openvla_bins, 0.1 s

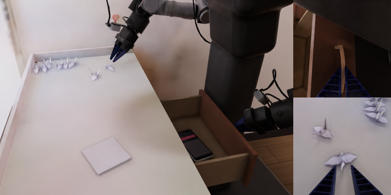R -153 -175 1170, -61 78 9, -49 -46 74, 31. L 304 112 922, -68 29 68, 72 47 52, 9. Camera 516, 0 -85 -53

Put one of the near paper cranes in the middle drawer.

127 130 129 128 128 128 74 128 128 128 128 128 128 0
